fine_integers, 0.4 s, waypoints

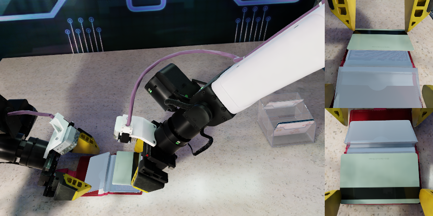R 224 39 36, 3 65 -76, 100 -6 -1, 84. L 234 143 26, -6 -88 -46, -100 6 2, 95. Camera -125 -4 495, 75 -3 -66, -7 -100 -4
22447,3945,3564,-18691,-17624,-6782,8425,23362,14336,2649,15091,-15771,8904,9461

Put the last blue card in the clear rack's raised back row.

22456,3954,3576,-18689,-17623,-6787,8108,24078,11341,5128,15216,-15755,9086,7810
